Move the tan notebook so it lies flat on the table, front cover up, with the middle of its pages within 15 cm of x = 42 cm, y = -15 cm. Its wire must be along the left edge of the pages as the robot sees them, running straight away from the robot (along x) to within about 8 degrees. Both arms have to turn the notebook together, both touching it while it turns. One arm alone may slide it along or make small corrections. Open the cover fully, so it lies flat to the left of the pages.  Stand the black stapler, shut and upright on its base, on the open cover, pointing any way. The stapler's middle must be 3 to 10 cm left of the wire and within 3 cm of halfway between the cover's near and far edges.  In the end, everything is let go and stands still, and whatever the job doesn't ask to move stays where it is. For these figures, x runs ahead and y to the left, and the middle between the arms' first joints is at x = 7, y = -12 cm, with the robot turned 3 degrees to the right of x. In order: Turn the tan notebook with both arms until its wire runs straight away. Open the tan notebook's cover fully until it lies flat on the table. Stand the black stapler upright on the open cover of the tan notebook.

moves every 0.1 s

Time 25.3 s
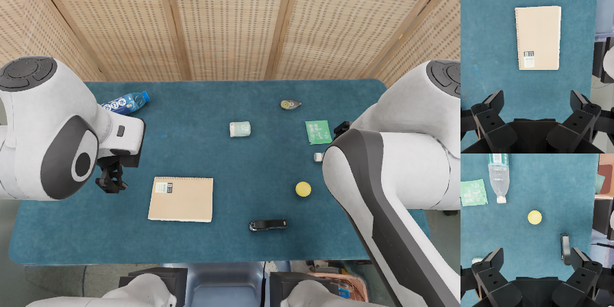C568 R563641300499600503499503400085e562558180 L439645300500600496496496400085e436558184

R486503495500492500491 L503505505500508500491
R472507491500484500491 L506510511500516500491
R472507490500485500491 L507511511500516500491
R465510486500484500490 L508517513499517500490
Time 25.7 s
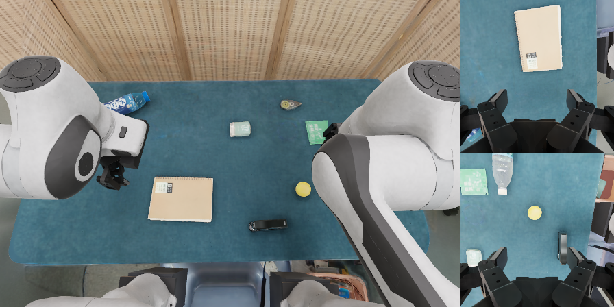C568 R557641299499600502510502400075e564558180 L440645302500600498486498401076e435557185

R461512483500483500490 L508522514499518500490
R457514480500482501491 L508525516498519500491
R454515479501481501490 L508528517498520500490
R453516479501481501491 L507529516498521500490
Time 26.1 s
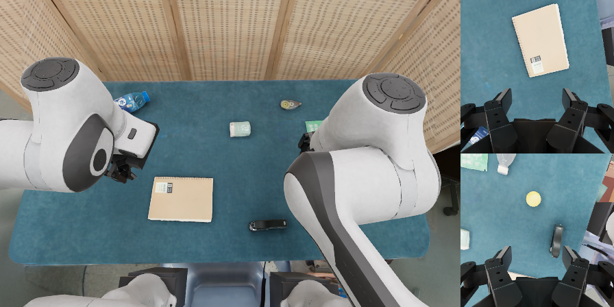C568 R545644295500600500526500404061e566558179 L443650306500600499470499405061e434555191

R454517479502481501492 L506529516498521501492
R455518480502481501491 L505530515498521501490
R456519480501480501490 L505530514499521501491
R457519480501481502491 L504530513499521501490
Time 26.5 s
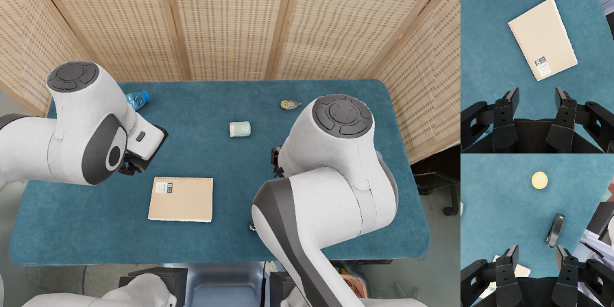C568 R533648291500600501542501409048e569559179 L445656309500600499455499411047e433553198

R457521481501481502490 L504531512499521501491
R456523482500481501491 L504531511499521501491
R457524483500481501491 L503532510499521501491
R456527484499481501490 L503532509499521501490
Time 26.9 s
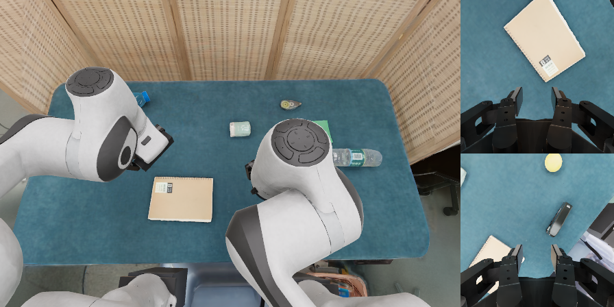C568 R519653285500600503560502420037e571558180 L447664313500600499437499422038e433551206

R456529485498480501490 L503533508499521501490
R456530485498480500492 L502533508499521501491
R457532486497481500491 L502534507499521501490
R457534486497481500491 L502534507499521501491
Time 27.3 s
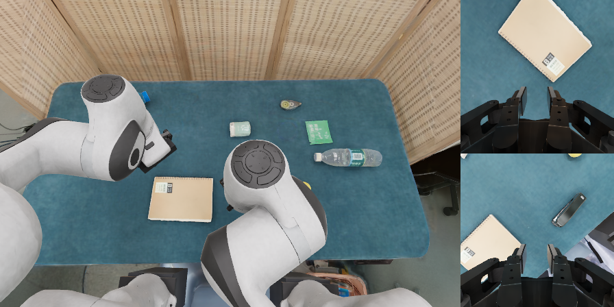C568 R509658281500600503573502431028e571556185 L449670316500600499425500434028e434550213

R457534486497481500490 L501534506499521501491
R458535486497481501490 L501534505499521501491
R457536487497481501491 L501534505499521501491
R458536487497481500491 L501534504499521501491
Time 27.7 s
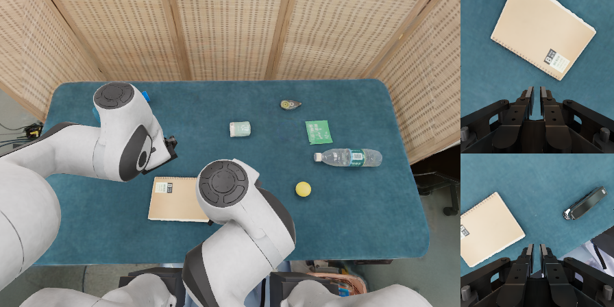C568 R496668277500600503585502448009e567552195 L450679318500600500413500451010e435550221

R459538488497481500491 L501534504499521501490
R460540488497480500490 L501535503499521501490
R462541489497480500491 L501535503499521501491
R465543491497481499500 L501535502499520501500
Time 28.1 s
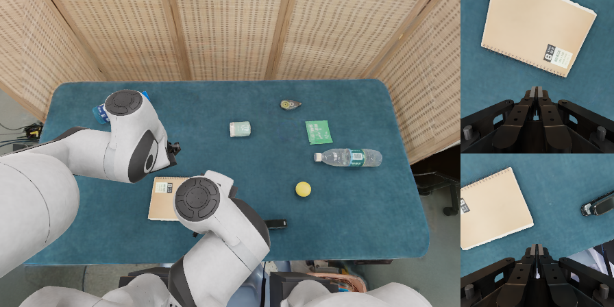C568 R486678273499600502593502464001e560550206 L450686319500600500405500469001e437550229

R470543493498482499500 L501533502499519500500
R474540495498484499500 L501530501499517500500
R478535496498486499499 L501526500499514500499
R484526498498489499499 L501520500499510499499
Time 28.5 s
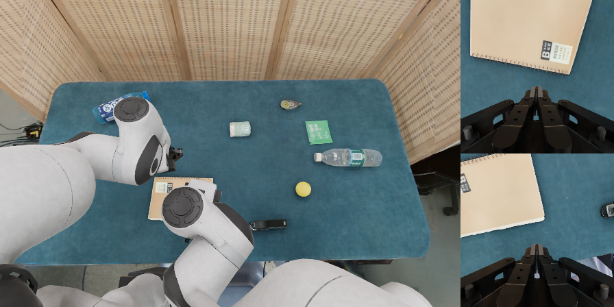C568 R479688270499600500597501478001e552550216 L450693320499600500401499484001e439551236

R487522499499489499499 L502517500499510499499
R489518500500489499499 L502515500500510499499
R491517499500489499499 L502514500500510499499
R492516498500490499499 L502513499499509499499
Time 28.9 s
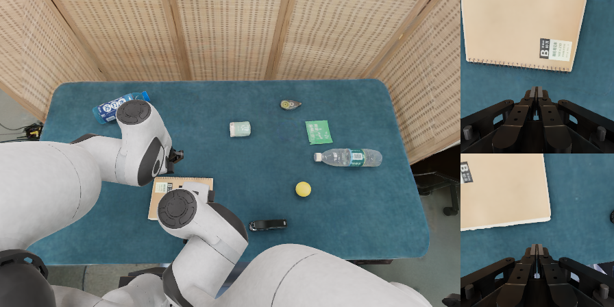C568 R477692270500600500599500486001e548551221 L450695320499600501400499492001e440552238

R492516498500490499499 L501514498499508499499
R492516499500491500499 L501513498499508499499
R492516499499491500499 L501513499499507499499
R493514499499492500499 L501513499499506499499
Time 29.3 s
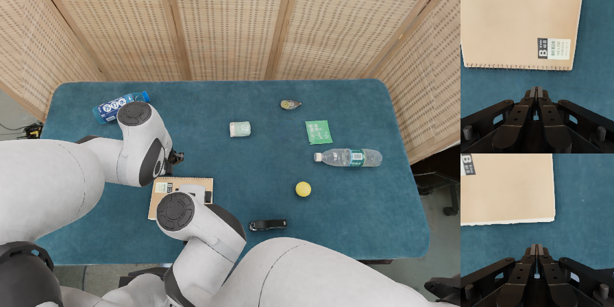C568 R476695270500600501600501492001e547552224 L450697320499600500400499498001e440552239

R494512499499494499499 L502511499499505499499
R495509500500495499499 L502510499499503499499
R496507500500496500499 L502509499
R496506500 L502508499
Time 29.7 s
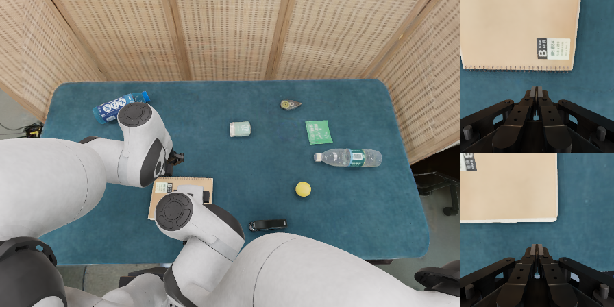C568 R475696270500600500600500495001e545552226 L450698320499600500400499501001e440552240

R497505500 L501507499
R497505500 L501507499
R498504500 L501507499
R498503500 L500506500
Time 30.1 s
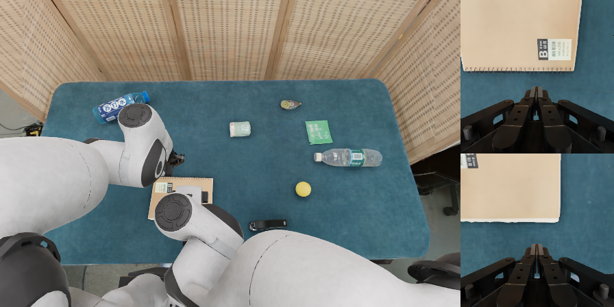C568 R475697269500600500600500497001e544553227 L451699320500600500400500502001e441553241

L500503500
hold
L500498501
R501498501 L500498502
R501498501 L500498501
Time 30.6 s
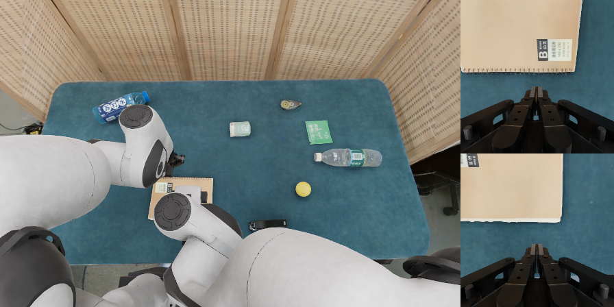C568 R474698269500600500600500498001e544553228 L451700320500600499400500502001e441553243

R501499501 L500498501
R502499500
R502499500
R502499500
R502499500
R502499500
R498513504 L497510499
R495526507 L494520499
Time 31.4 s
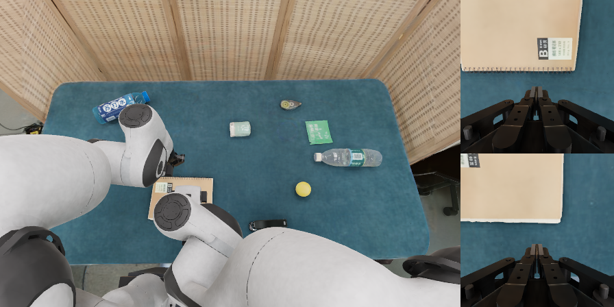C568 R474698270500600501600500499001e543553229 L451700320500600500400500502001e442553243

R492536509 L491528499
R491536507 L491528500
R491536505497503500499 L492530499
R492532503498503500499 L494528500
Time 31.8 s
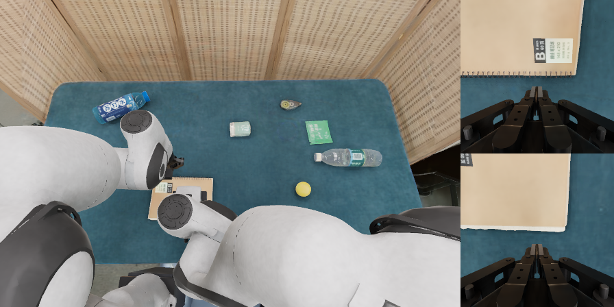C568 R474707272500600501600500500001e539556237 L449707320500600499400500502001e443555249

R493527502 L496525501
R494523500 L498522502
R494519499 L500519503
R494514499 L501514504
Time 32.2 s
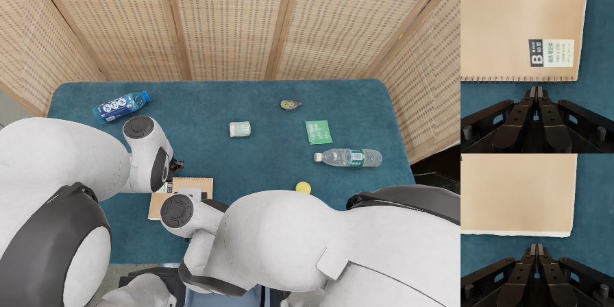C568 R473712272500600500600500500001e535559242 L448712319500600499400500502001e445558254

R494511500 L501512504
R495510500 L500511504
R495510500 L500510503
R496510500 L500510503
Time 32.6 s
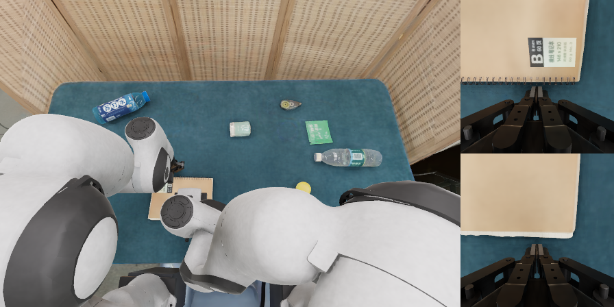C568 R473714272500600500600500500001e534560244 L448714320500600499400500502001e446559256

R496510500 L500510502
R496510500 L501509502
R495510500 L501509502
R495510500 L501508503
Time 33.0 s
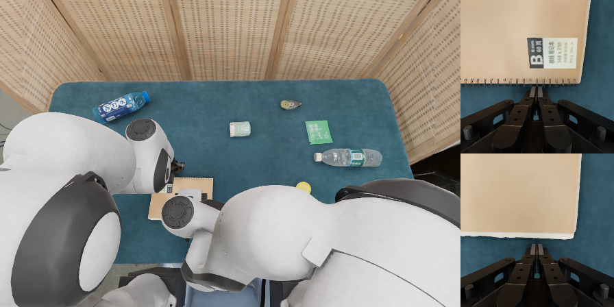C568 R473715272500600500600500500001e533561244 L448716319499600499400499502001e446560257

R495509500 L501508503
R496508501 L501508503
R496507501 L501507503
R496506501 L501506502
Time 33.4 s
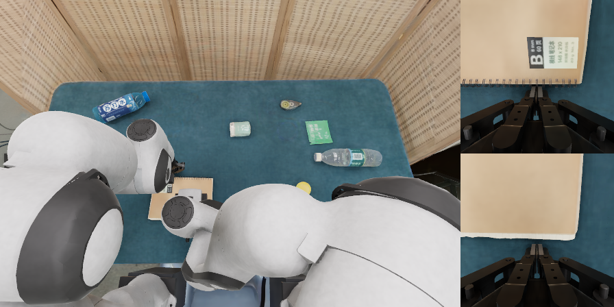C568 R473716272500600500600500500001e533562245 L448716319499600499400499502001e446560258

R496506500 L501505502
R496506500 L501505502
R496505500 L500504502
R497504500 L500503502
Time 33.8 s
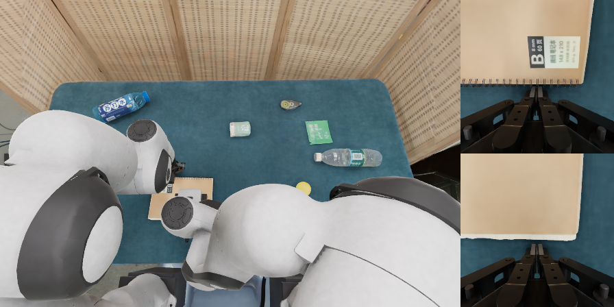C568 R473717272500600501600500499001e532562245 L448717320500600499400500502001e446560259

R500500500500500500499 L500500500
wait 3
R498497500 L501498500
R497494501499501500499 L501497500
R497495503 L501497500
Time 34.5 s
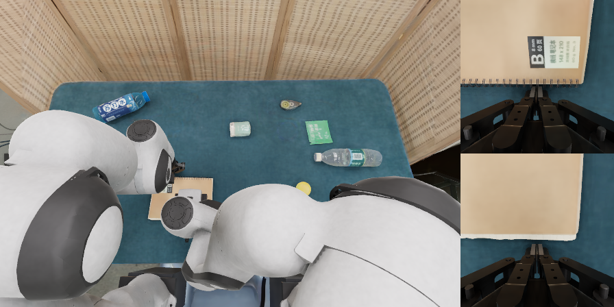C568 R473717272500600501600500499001e532562245 L448717320500600499400500502001e446560259

R497496504 L501497499
R499497505 L501494497
R501499505 L501492495
R504500506498499499499 L501492494500498500499
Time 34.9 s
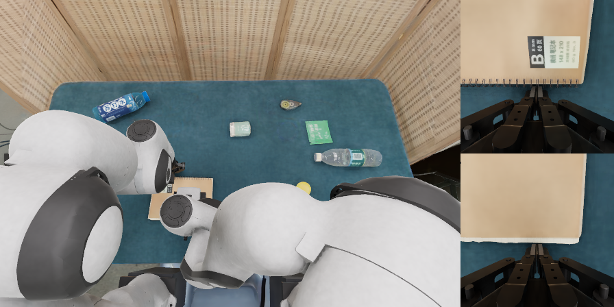C568 R472716274499600501600501498001e532562245 L448717320500600499400500502001e446560259

R506500508498497499499 L500492492500497500499
R509499508498495498499 L499492492500495500499
R510498508498494498499 L499492492500492500499
R511497508498492498499 L498492492500490500499
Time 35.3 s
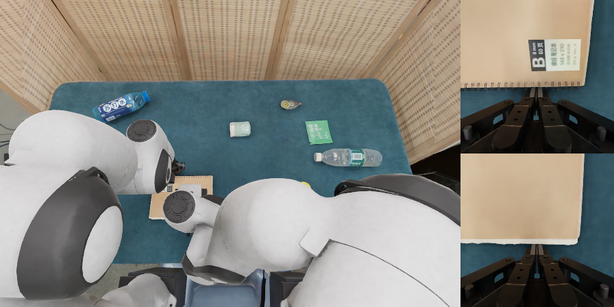C568 R473716276499600501600501502001e533562246 L448717320500600499400500500001e446560259

R512496507498491499499 L497492492500489500499
R514495508499490499499 L497492491500488500499
R515495508499490499499 L497492491500487500499
R517495509499489499499 L498493490500487500499
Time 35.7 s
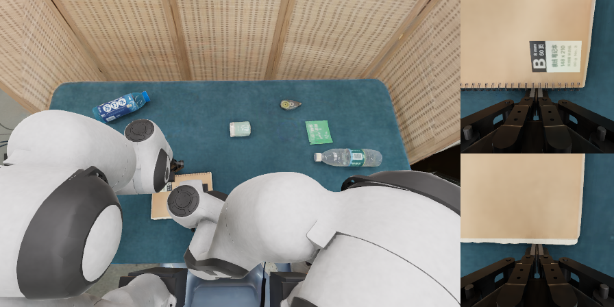C568 R475716279499600501599501511001e535562247 L447717320500600500400500490001e446560259

R518495509499489499499 L499493489500487500499
R519495509499488498499 L500493488500487500499
R519495508499488498499 L500493487500487500499
R519495508500488498499 L501493487500487500499
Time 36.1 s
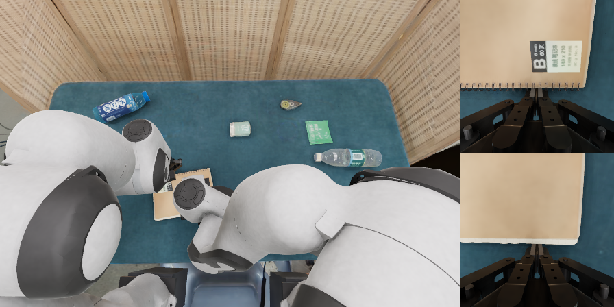C568 R478716282499600500598501522001e537562249 L446717320500600500402500480001e446560259

R519495508500488499499 L501493486500487500499
R519495509500488499499 L502493486500486500499
R519495509500488499499 L502493485500486500499
R519495510500488499499 L502493485500487500499
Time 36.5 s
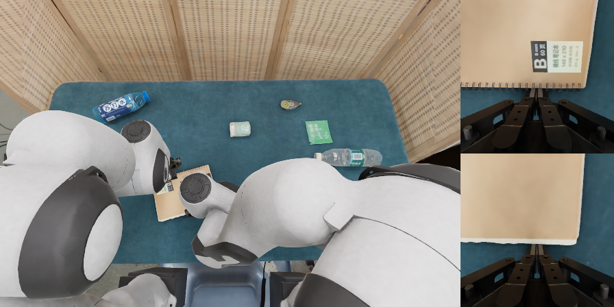C568 R482716285499600500595501532001e538562250 L445717320500600500405500469001e446560259

R518496510500488499499 L502493485500487500499
R518496510500488499499 L502493484500487500499
R517496509500488499499 L502493484500487500499
R516497509500488499499 L502493483499486500499
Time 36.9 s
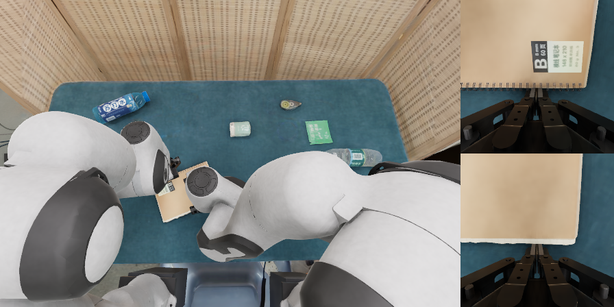C568 R485716289499600500591501540001e540562251 L445717319500600500408500460001e446560259

R515498509500487499499 L503493483499486500499
R515498510499487499499 L503493482499486500499
R514499510499488499499 L503493482499487500499
R514500511499488499499 L503493482499487500499
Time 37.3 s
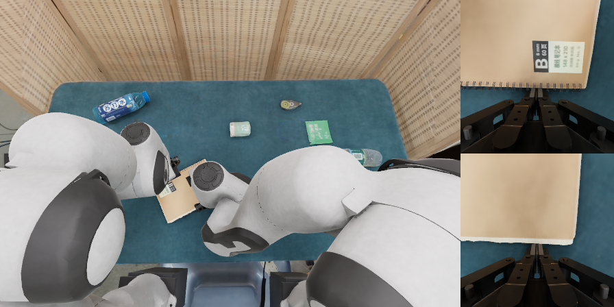C568 R488715292499600500586501552001e542562253 L445717318500600500414500449001e447560258

R513501511499488499499 L504493482499487500499
R512501512499487499499 L504493482500487500499
R510502512499487499499 L504493482500486499499
R509503513499487499499 L505493481500486499499
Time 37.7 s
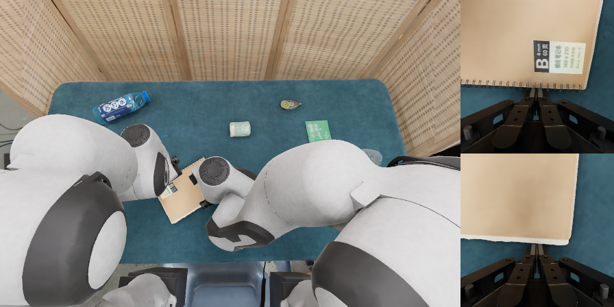C568 R491715296499600501579500561001e544562254 L444717317499600500420500440001e447560257

R508503514499488499499 L505493481499486499499
R508503515498488499499 L506493481499487500499
R508502515498488499499 L507493482499487500499
R507502516498487499499 L507493482499487499499
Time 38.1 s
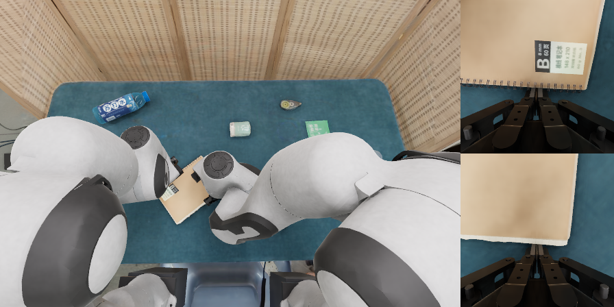C568 R494716299499600501572500569001e546563256 L444717316499600500427499431001e448559257

R507501516499487499499 L508493481500487499499
R506501515499487499499 L508493481500486499499
R506501515499487499499 L509493481500486499499
R506501515498487499499 L509493481499486499499
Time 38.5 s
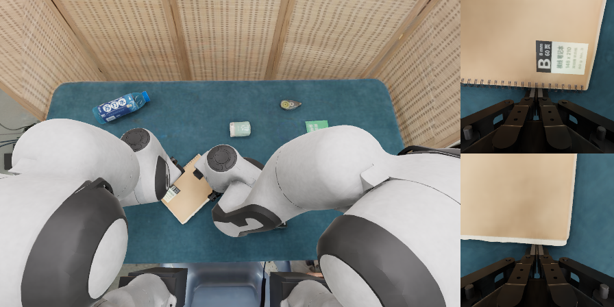C568 R495716304499600501564500577001e547564258 L445717314499600500436500423001e448559256

R505500515498487499499 L510493481499487499499
R505500515498487499499 L510493481499487499499
R505500516499487499499 L511493481499486499499
R504501515499487499499 L511493481499486499499
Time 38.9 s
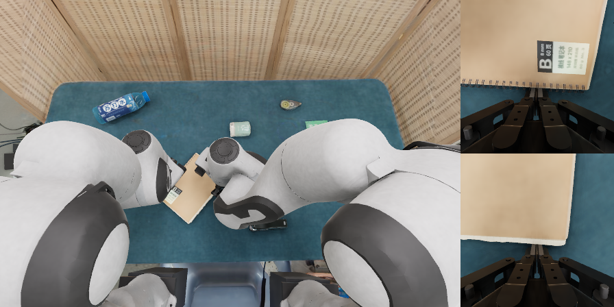C568 R497716308500600501555499584001e549565260 L446717313499600500445500417001e449559255

R504501515499487499499 L512493481500486499499
R504501515498487499499 L512493481500486499499
R503500515498486499499 L513493481500486499499
R503500516498486499499 L513493481499486499499
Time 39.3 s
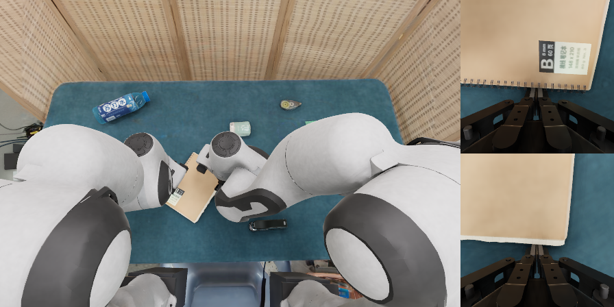C568 R498716312500600501544499590001e551566262 L447717311499600500455500411001e450559254

R503500516498486500499 L514493481499486499499
R502501516498486500499 L514493481499486499499
R502501515498486500499 L515493481500486499499
R502501515499486499499 L515493481500485498499
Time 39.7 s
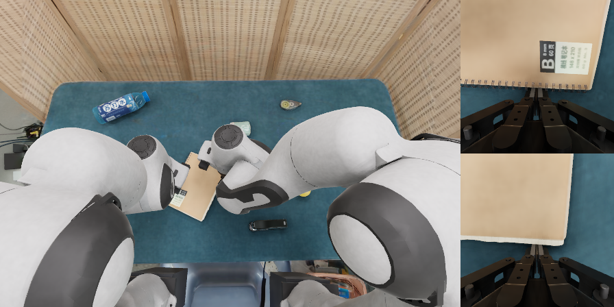C568 R499716317500600501533499594001e552567264 L449717309499600500466500406001e451558253

R501501515499486499499 L515493482500485498499
R500500515498486499499 L516493482500485498499
R500500515498486500499 L517493482500485499499
R500500515498485500499 L518493482500485499499
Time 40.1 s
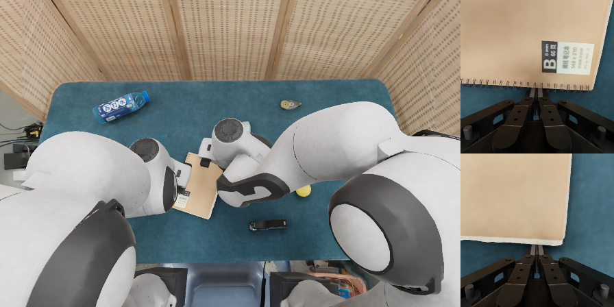C568 R500716322500600501521499598001e554569266 L451717307499600500479500402001e452558252

R500500515498485500499 L518493483500485499499
R499501515498485500499 L519493483500485498499
R499501515498485499499 L518493483500485498499
R498501513498486500499 L518493484500486498499
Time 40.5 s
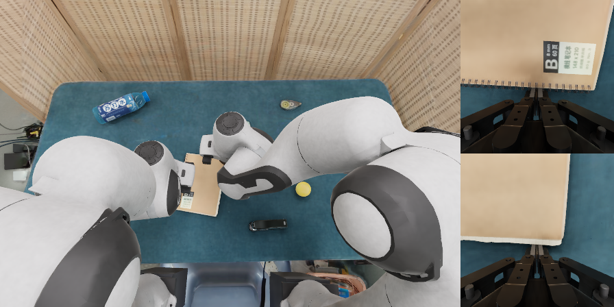C568 R500716326500600501508499600001e555570269 L453717306499600500491500400001e453558251

R498500512498487500499 L518493484499487498499
R500500500500500500499 L500500500500500500499
R500500500500500500499 L500500500500500500499
R500500498
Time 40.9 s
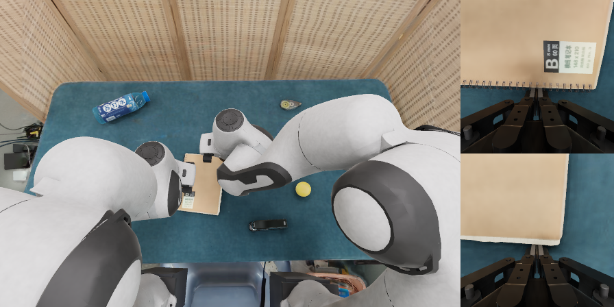C568 R500716328500600501504499600001e556571270 L454717306499600501493500400001e453558251

R500500498
R500500498
R500500498
R499498498 L499499499
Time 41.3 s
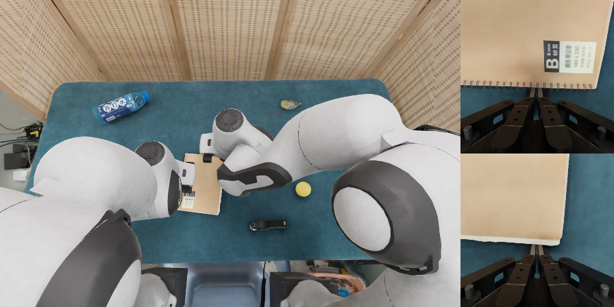C568 R500716328500600502503498600001e556571270 L454717306499600501493500400001e453558251

R499496498 L500497499
R498497499499499500499 L502497499500498500499
R497497499499498500499 L504497498499496499499
R496497500499497500499 L508497497499495499499
R496497501498496500499 L510497496499494499499
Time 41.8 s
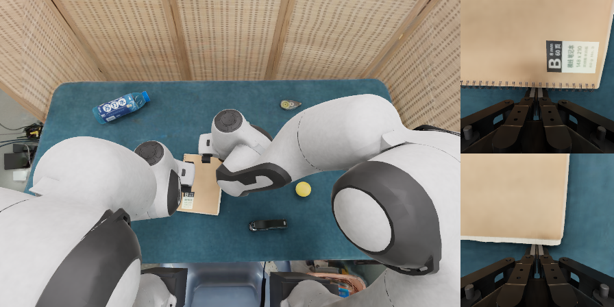C568 R499716328500600502503498600001e556571270 L453717306499600501494501400001e453558251

R496498502498495499499 L512497495499492499499
R495498503498495499499 L515497494499492498499
R495498503498496500499 L514497494499493498499
R496499502498496500499 L514497495499495499499
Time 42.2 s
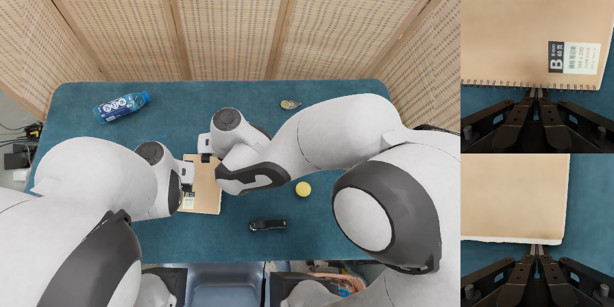C568 R499716328500600501501499600001e556571270 L453717306499600501499501400001e453558251

R496499501498497500499 L513497495499497499499
R497499500498497500499 L513497495499497499499
R501498500498498500499 L508496495
R505496500 L504494495
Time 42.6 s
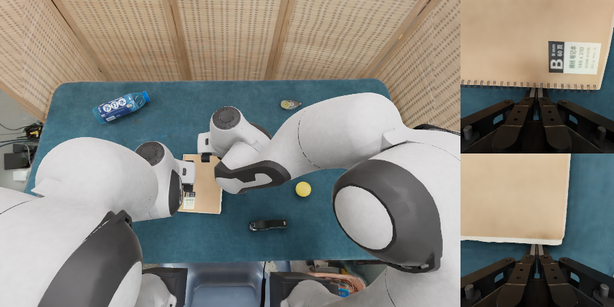C568 R498716329500600501498499600001e556572270 L454717306499600501500501400001e453558251

R507490499 L502488496
R508484499 L499481496
R508482498499500498499 L500478501499499495540
R508481497499500497499 L502476505499499491540
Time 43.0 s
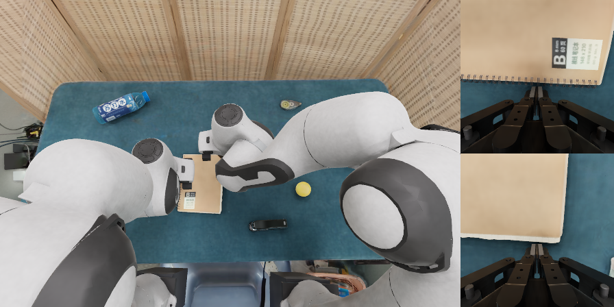C568 R499714329499600500497500600001e558571270 L453714307499600500502500400009e452557249

R505480494499501496499 L503482514499500488540
R502480492499501496499 L501489522500500487540
R503483492499501496499 L501494520500501490540
R502486491500501496499 L501500520499501491540
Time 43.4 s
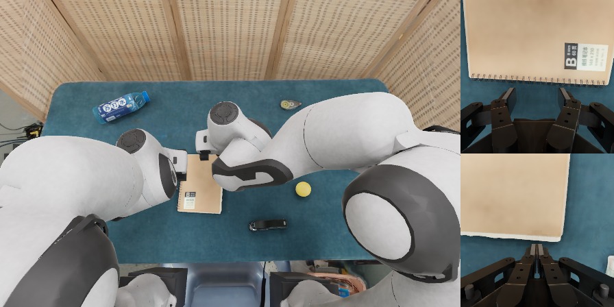C568 R498711329502600500496500600001e558570268 L454711312510600501503501400055e449556248

R502490491500502497499 L500505518499501493531
R502492490500502497499 L499508517499501494518
R502493490500503497499 L498510515498501495505
R503493490500503496499 L498510511498501497500
